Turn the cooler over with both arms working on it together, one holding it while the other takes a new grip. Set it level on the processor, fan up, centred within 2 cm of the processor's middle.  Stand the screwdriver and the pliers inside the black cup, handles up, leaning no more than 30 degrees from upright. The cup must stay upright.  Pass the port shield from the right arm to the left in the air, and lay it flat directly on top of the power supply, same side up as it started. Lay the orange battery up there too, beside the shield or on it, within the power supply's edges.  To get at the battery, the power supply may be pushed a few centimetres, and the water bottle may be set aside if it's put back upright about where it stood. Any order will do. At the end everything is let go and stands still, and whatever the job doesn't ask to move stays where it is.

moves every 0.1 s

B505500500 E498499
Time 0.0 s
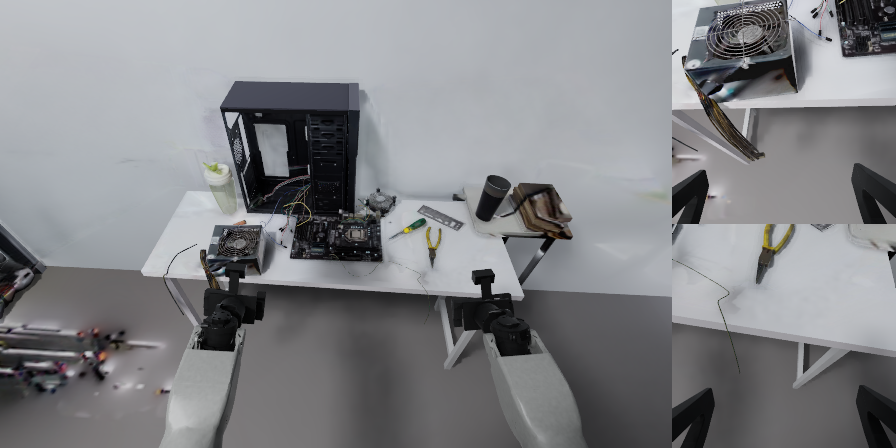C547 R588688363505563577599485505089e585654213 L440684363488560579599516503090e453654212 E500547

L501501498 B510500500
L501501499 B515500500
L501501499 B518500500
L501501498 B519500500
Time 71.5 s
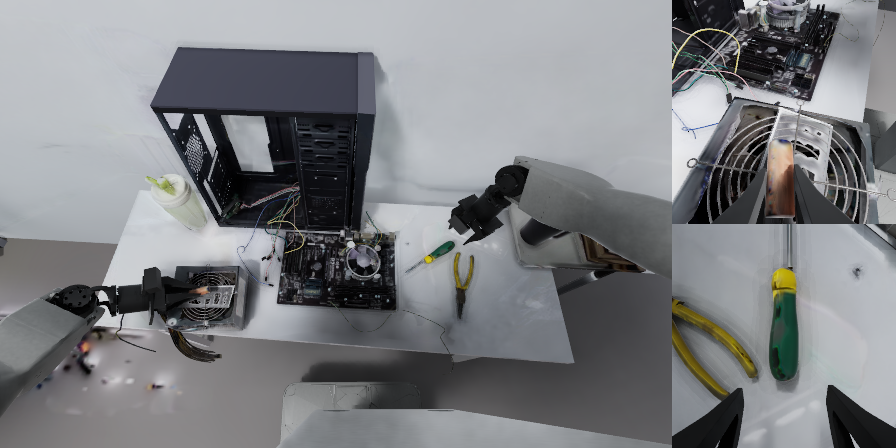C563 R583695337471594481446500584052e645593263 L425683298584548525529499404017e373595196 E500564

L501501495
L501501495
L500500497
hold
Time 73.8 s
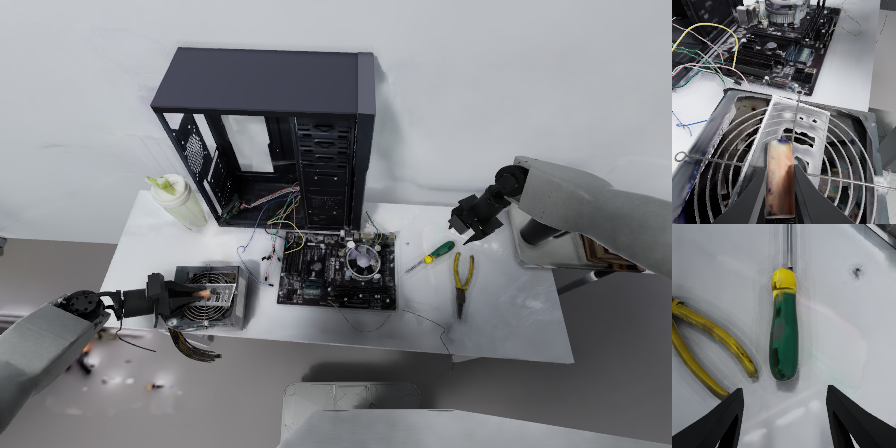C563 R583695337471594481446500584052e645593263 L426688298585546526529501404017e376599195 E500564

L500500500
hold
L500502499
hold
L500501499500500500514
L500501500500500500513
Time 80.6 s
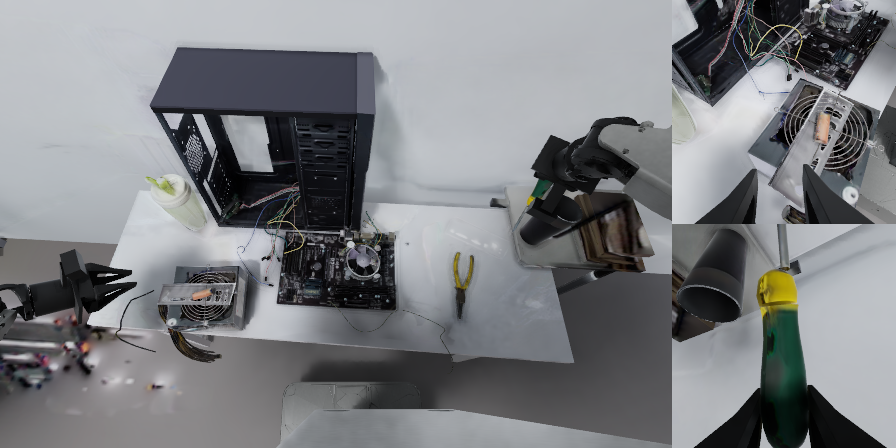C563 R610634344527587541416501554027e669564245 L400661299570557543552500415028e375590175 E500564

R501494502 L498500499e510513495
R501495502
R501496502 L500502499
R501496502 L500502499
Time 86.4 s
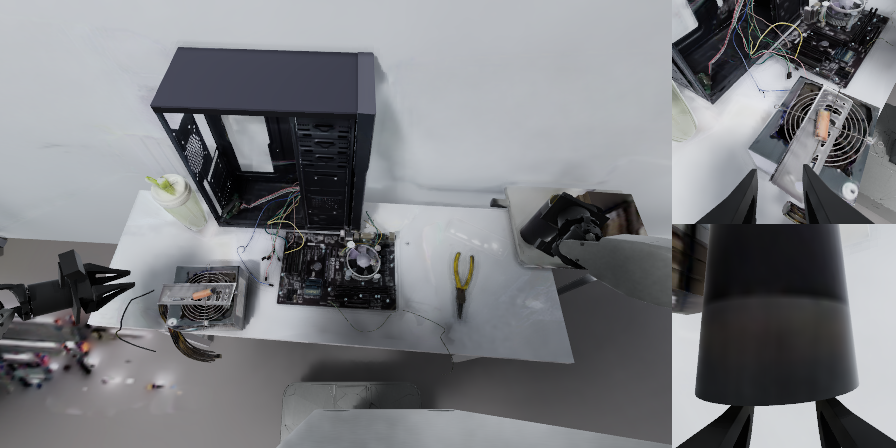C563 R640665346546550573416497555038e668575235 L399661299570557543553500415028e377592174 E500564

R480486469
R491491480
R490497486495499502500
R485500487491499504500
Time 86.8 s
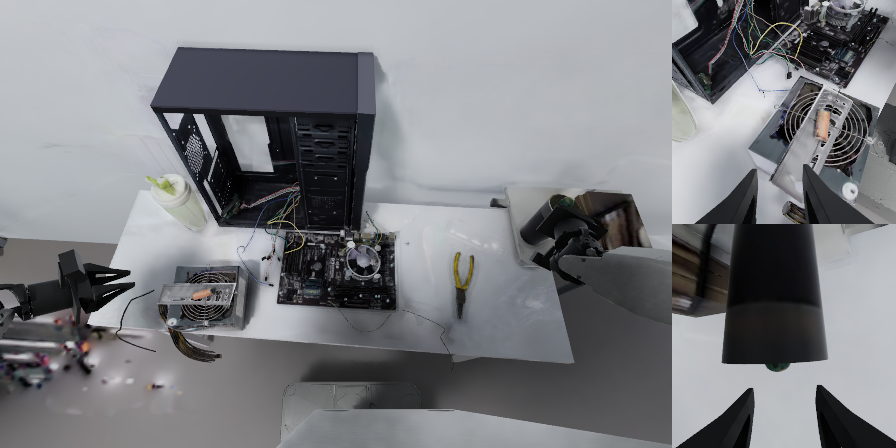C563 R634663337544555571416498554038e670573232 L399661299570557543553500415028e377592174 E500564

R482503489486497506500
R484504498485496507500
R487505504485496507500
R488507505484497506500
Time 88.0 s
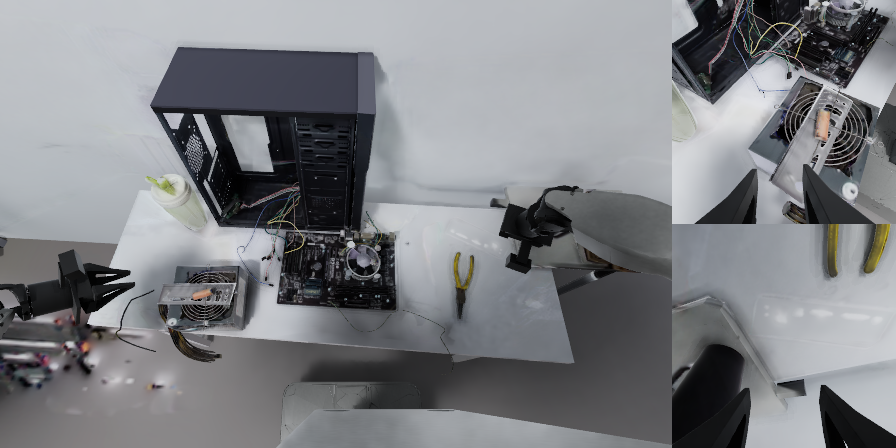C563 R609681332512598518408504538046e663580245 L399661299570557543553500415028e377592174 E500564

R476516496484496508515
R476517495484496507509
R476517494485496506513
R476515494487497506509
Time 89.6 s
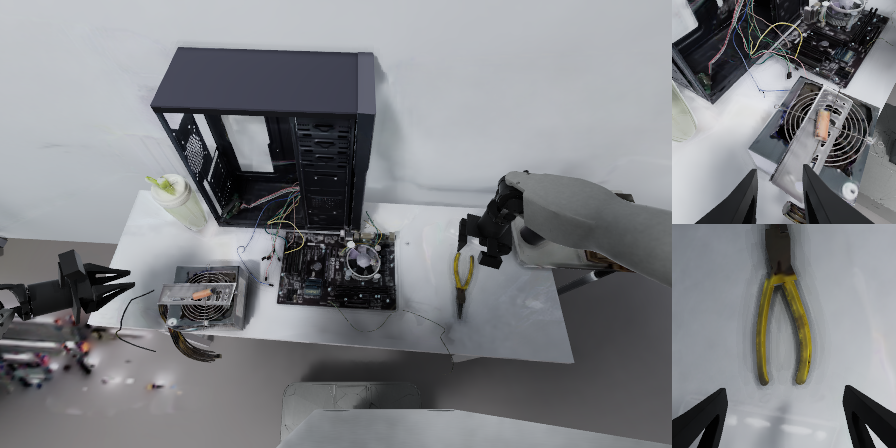C563 R591695325493597477404500529072e650591259 L399661299570557543553500415028e377592174 E500564

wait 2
R500513500
R500524500500498500500
R499528499
R497518495
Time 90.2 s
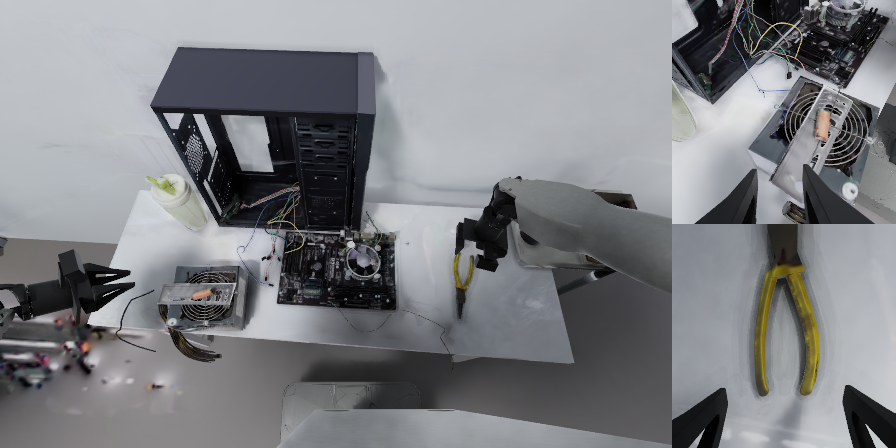C563 R591702325494597477404501527072e647594260 L399661299570557543553500415028e377592174 E500564

R497514496
R499513498
R500513499
R498512496e496501504
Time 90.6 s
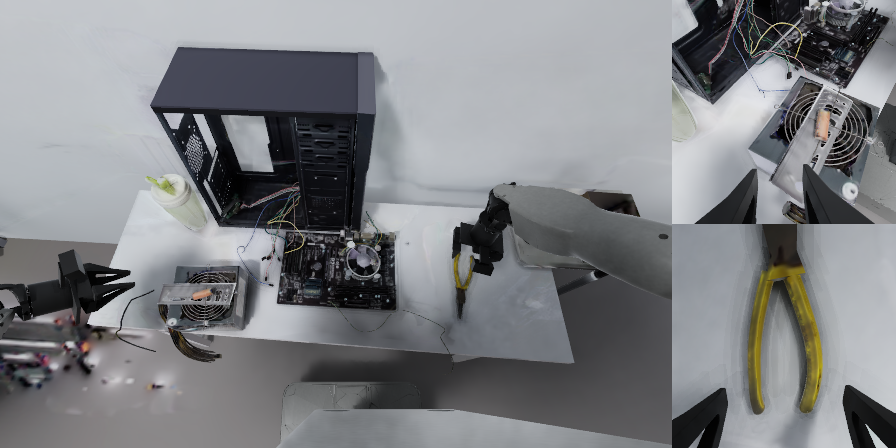C563 R591706325494597477404500527072e645596260 L399661299570557543553500415028e377592174 E500564

R499511496e497500505
R500507500
R499504506
R499505504
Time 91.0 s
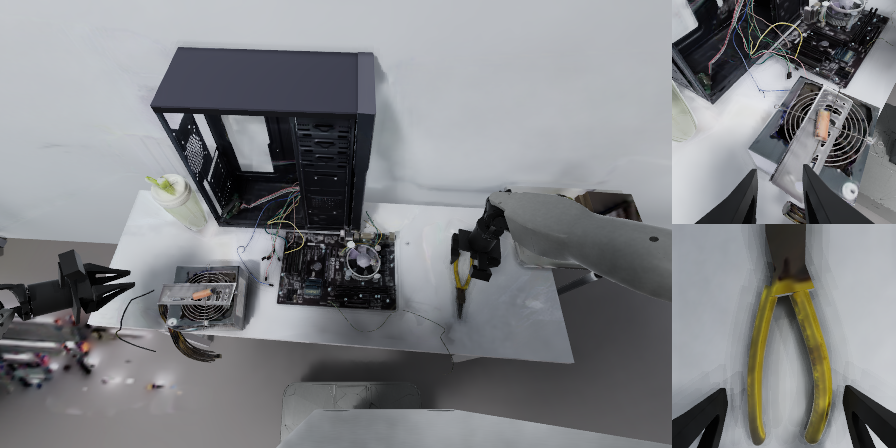C563 R591710323494597476404501527072e644597261 L399661299570557543553500415028e377592174 E500564

R498506501
R499504501500500500460
R500502500500500500460
R500501501500500500460
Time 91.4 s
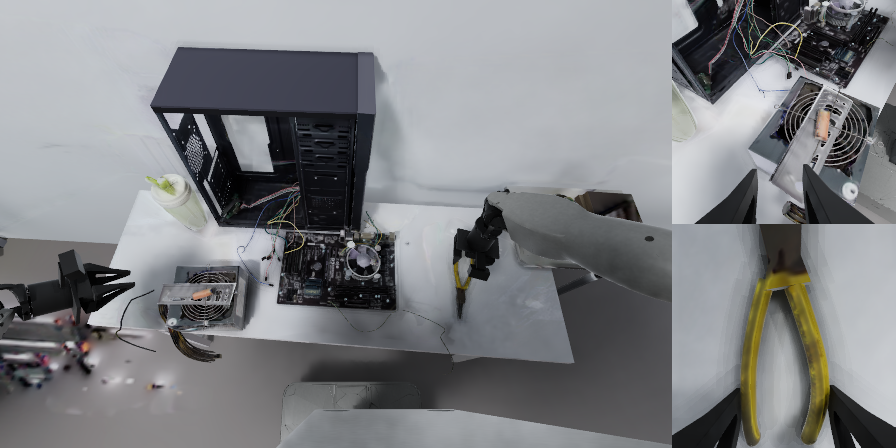C563 R590711324494597476404501527053e644597262 L399661299570557543553500415028e377592174 E500564

R500500500500500500460
R499500500500500500460
R499500500500500500460
R500500501
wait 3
R500477500
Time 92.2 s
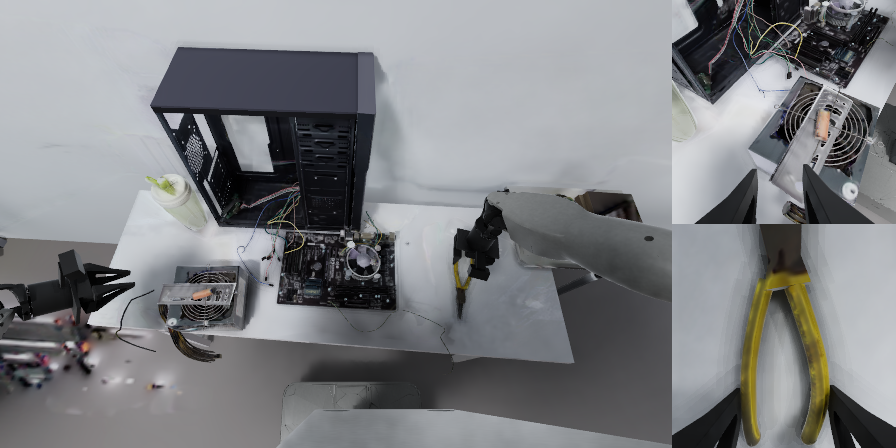C563 R590711323494597476404501526053e645596261 L399661299570557543553500415028e377592174 E500564

R501454500
R504438505505502499490
R511435514510504496490
R513437513512505495490
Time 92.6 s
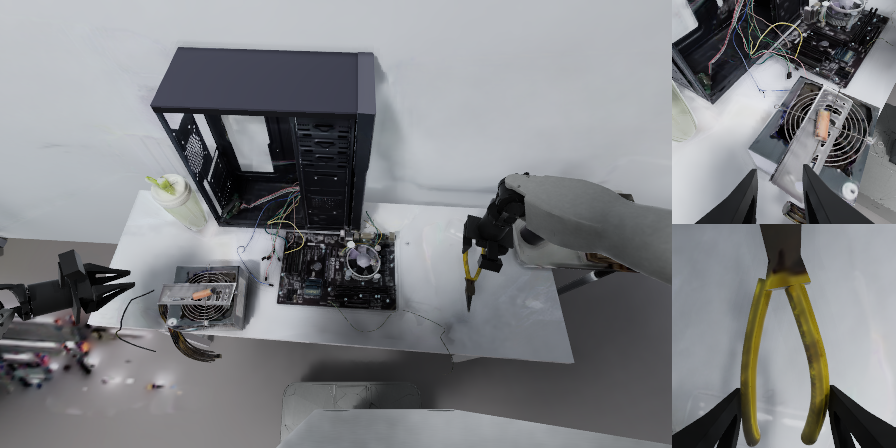C563 R591690325497598483404502529053e653587258 L399661299570557543553500415028e377592174 E500564

R512440509513505495490
R511439509514505495490
R513438512514505494490
R515439515514506494490
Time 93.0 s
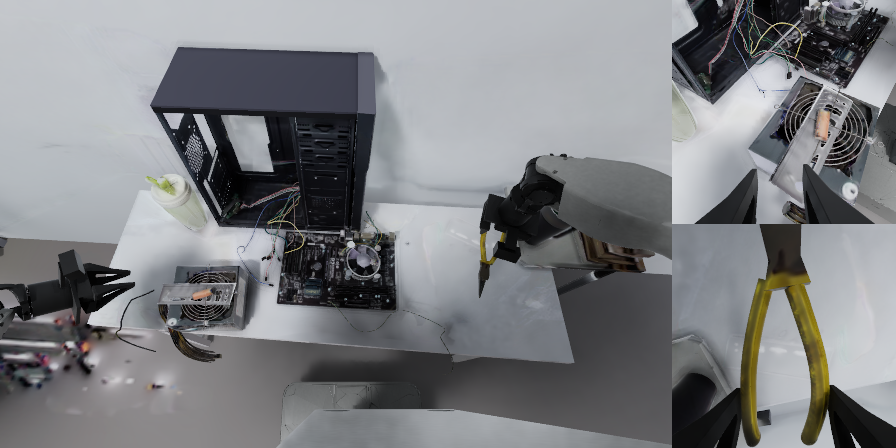C563 R594667328504600500407504537053e661577252 L399661299570557543553500415028e377592174 E500564

R517441517515506494490
R519446518516506494490e514484483
R520450518516506493490e512487484
R521459517516507493490
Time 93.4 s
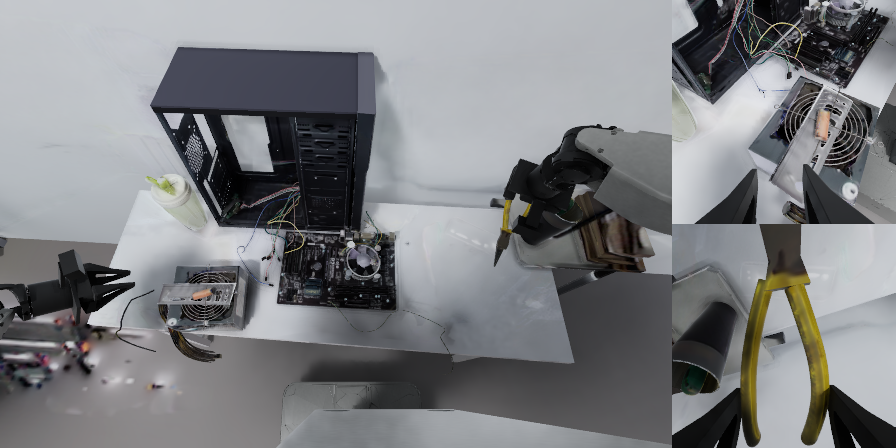C563 R601646336514597522411503545053e666571247 L399661299570557543552500415028e377592174 E500564

R520465514516507493490
R522464519517507492490
R524462524518507492490
R516476516511504496490
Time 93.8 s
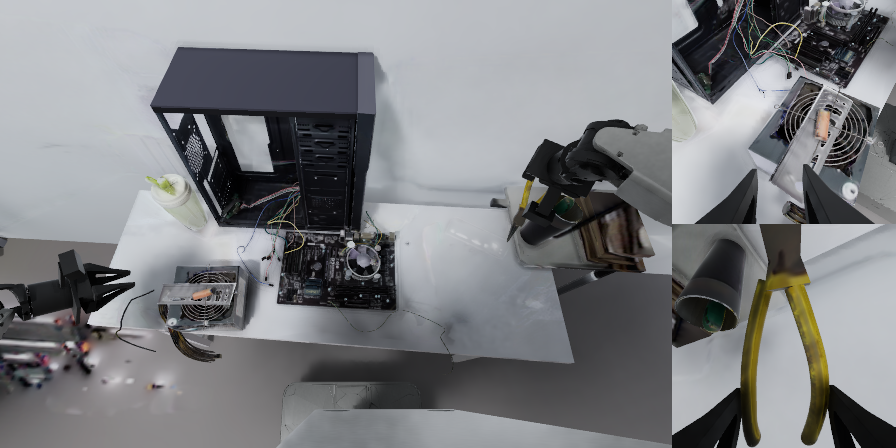C563 R609634343526588540415501553053e668568244 L399661299570557543552500415028e377592174 E500564

R506490504503501499490
R502497499
R501497500
R501497501
R501497501
R501497500
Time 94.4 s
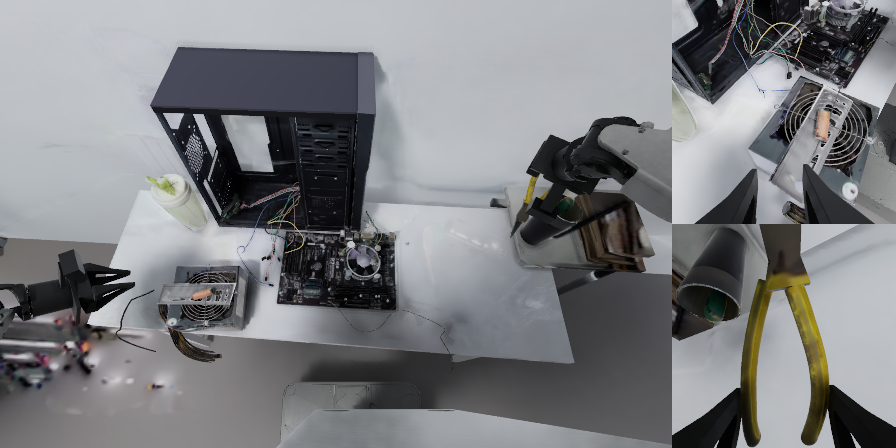C563 R609633344527587541416501554053e668567244 L399661299570557543552500415028e377592174 E500564

R501498500
hold
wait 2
R512494500508500495490
R525489500515500491490
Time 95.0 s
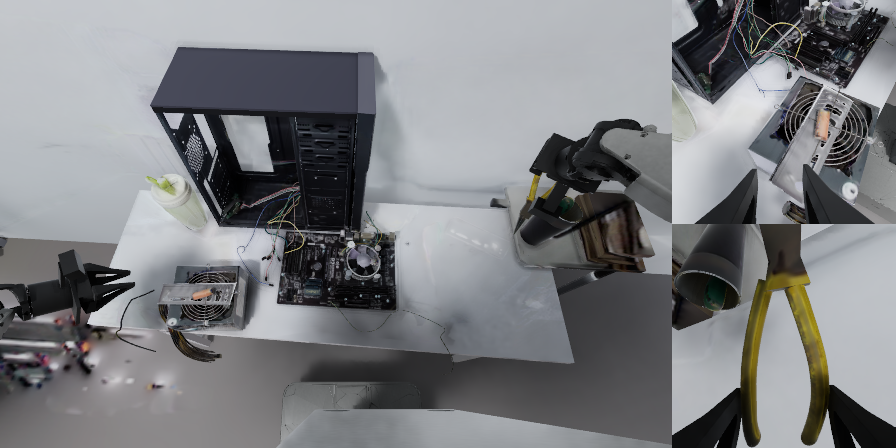C563 R611631344529585545415501553053e669566243 L399661299570557543553500415028e377592174 E500564

R533490496517501489490
R535493493515501489490
R533493494515501489490
R531491495516501490490
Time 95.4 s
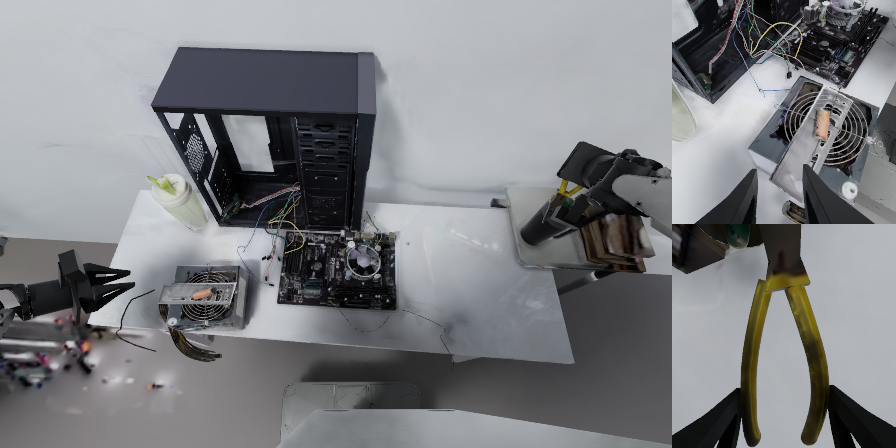C563 R625625344542563565416501554053e673562232 L399661299570557543552500415028e377592174 E500564

R532490495516500489490
R532490495516500489490
R530496495515501490490
R527501496514501491490
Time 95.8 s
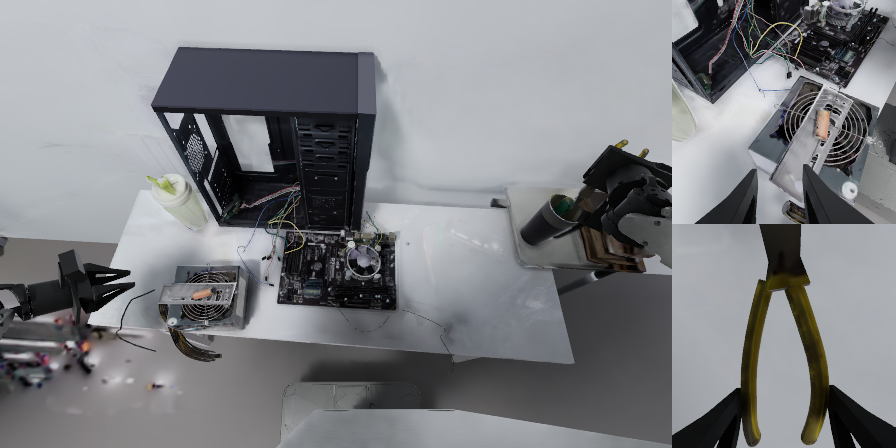C563 R636620343550539578416501554053e675560225 L399661299570557543552500415028e377592174 E500564

R515516497507500495490
R506528498
R500532499
R495532501
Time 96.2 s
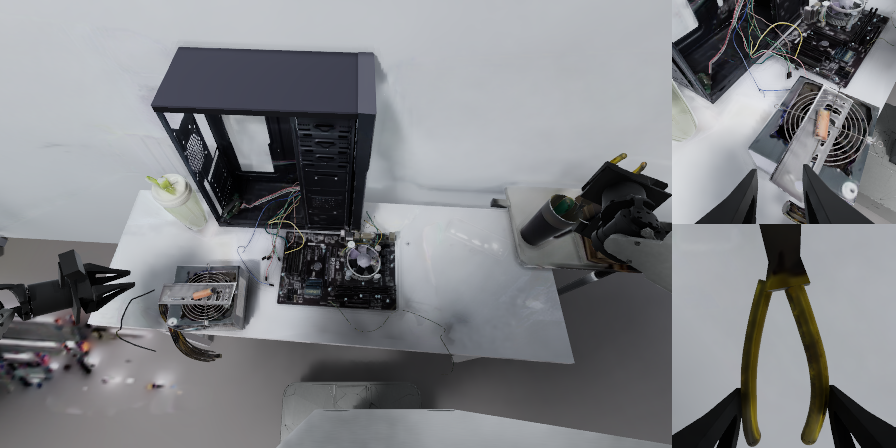C563 R641628342552535578416502555053e675562225 L399661299570557543553500415028e377592174 E500564

R495533500
R496533500
R497533500
R497533500
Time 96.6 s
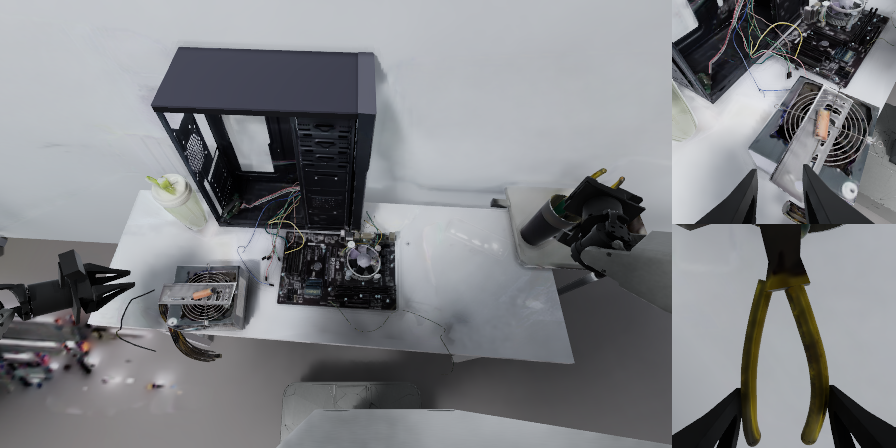C563 R640642342552535578416502554053e673568229 L399661299570557543552500415028e377592174 E500564

R496532500e493521504
R496532500e492522504
R497534498
R497534495
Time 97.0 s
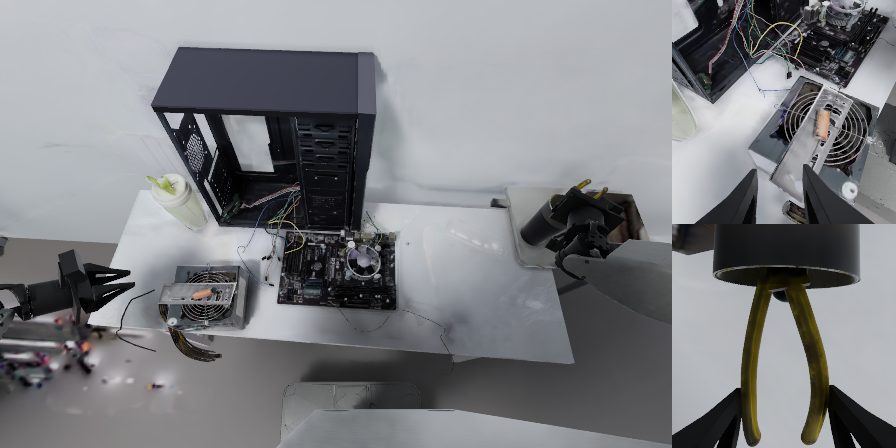C563 R640653343552535578416502554053e670574231 L399661299570557543552500415028e377592174 E500564

R496524497
R497511501
R497508502
R498510500
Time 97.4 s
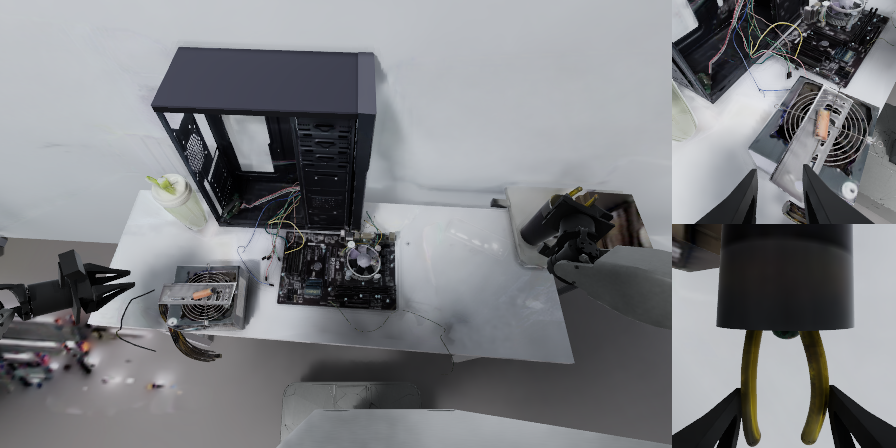C563 R640658343551535578416502554053e669577232 L399661299570557543552500415028e377592174 E500564

R498511499
R496511499
R496511499
R497510499
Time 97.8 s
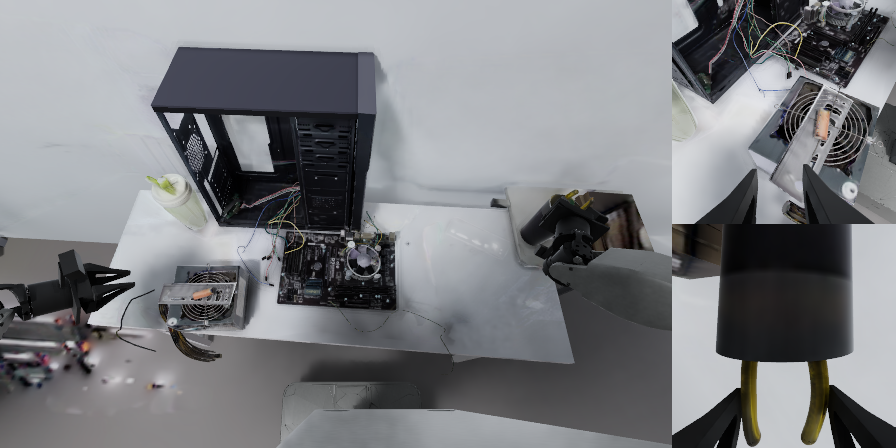C563 R640661343552535578416502554053e668579232 L399661299570557543552500415028e377592174 E500564

R498510499
R498507500
R498504499
R497502499
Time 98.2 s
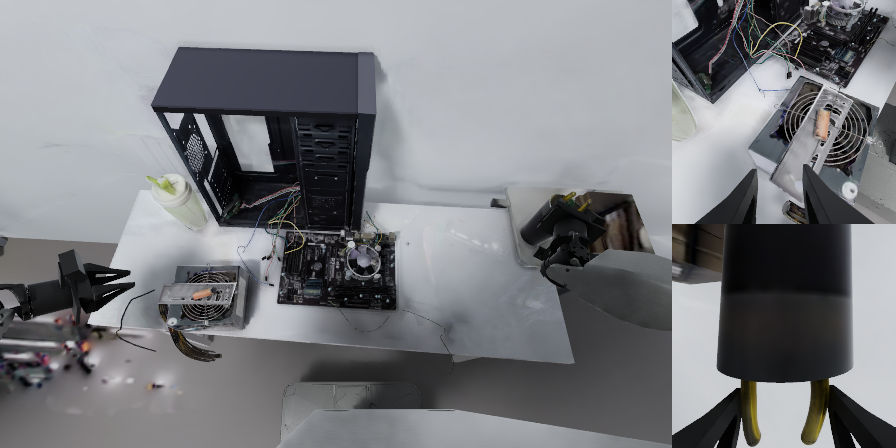C563 R640663343552535578416502554053e667580233 L399661299570557543552500415028e377592174 E500564

R497502499
R498502499
R498502499
R498501499
hold
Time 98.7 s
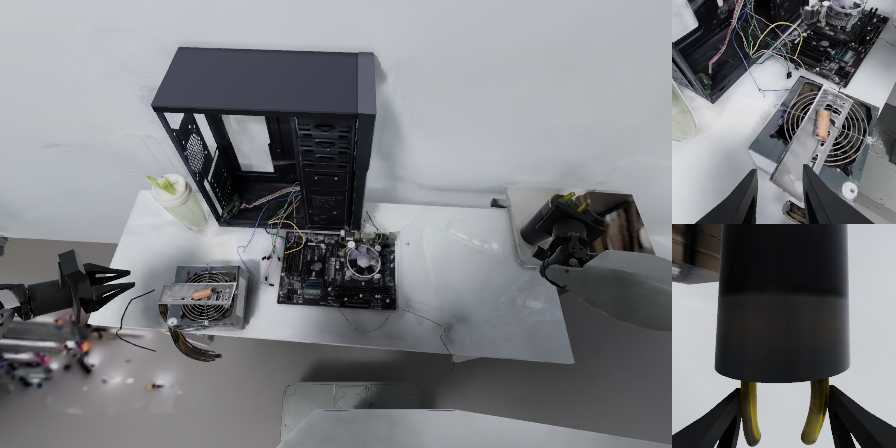C563 R639663343551535579416502554053e667580233 L399661299570557543552500415028e377592174 E500564

hold
R500501500501500500518
R500500500500500500518
R500500500500500500516
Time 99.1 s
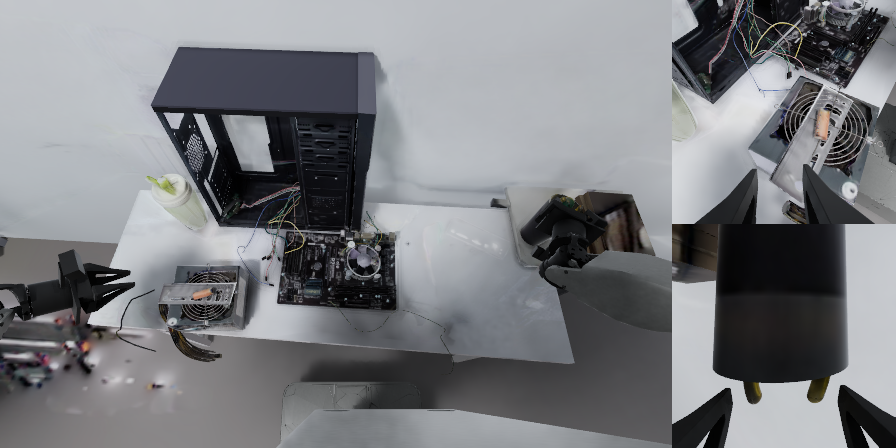C563 R639663343551534579416501554067e667580233 L399661299570557543552500415028e377592174 E500564

hold
hold
hold
hold
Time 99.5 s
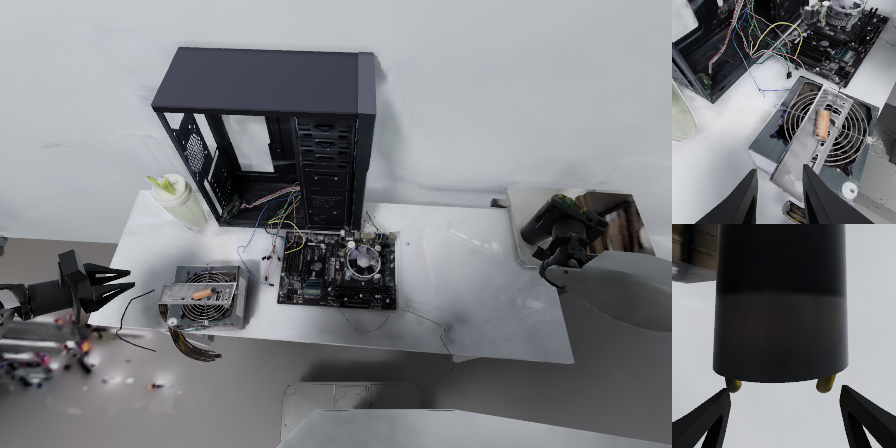C563 R639663343551534579416501554068e667580233 L399661299570557543552500415028e377592174 E500564

R493495488
R485489476
R482487471
R485484470497500502500
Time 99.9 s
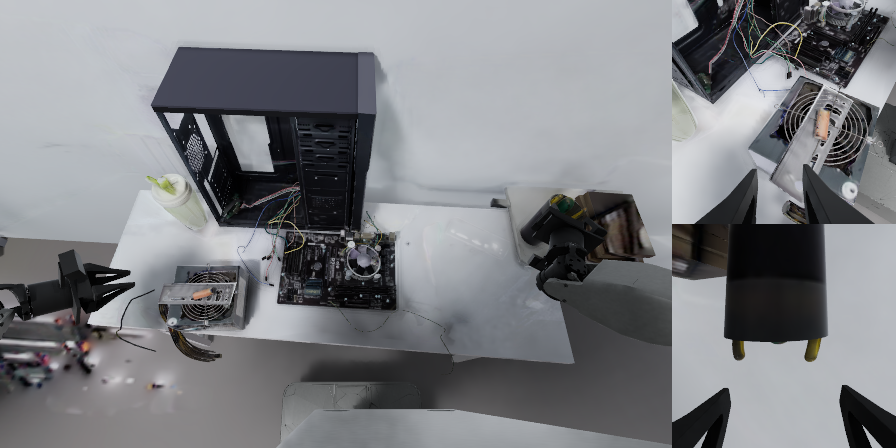C563 R633659335551535579416501554068e669577230 L399661299570557543552500415028e377592174 E500564

R485478471494500504500
R488475475489500506500
R491473481487500508500
R494468487487500509500
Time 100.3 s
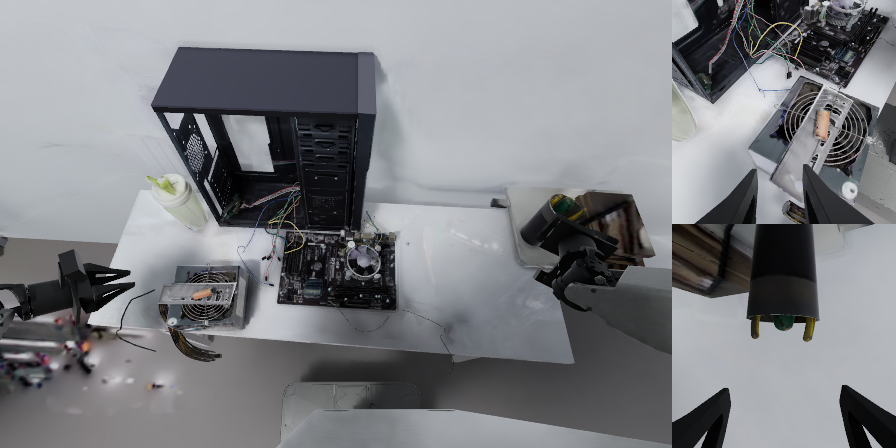C563 R627651325546553571416501554068e673569225 L399661299570557543552500415028e377592174 E500564

R495468487487500509500
R494469485487501509500
R493470485487501509500
R496480492493500505500
